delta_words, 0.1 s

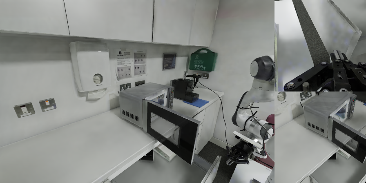R 547 628 506, -81 51 -29, -33 0 94, 0. Camera 534, 0 31 95, 100 1 0

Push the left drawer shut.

R left 20 near 11 cw 1 tipleft 1 close 1
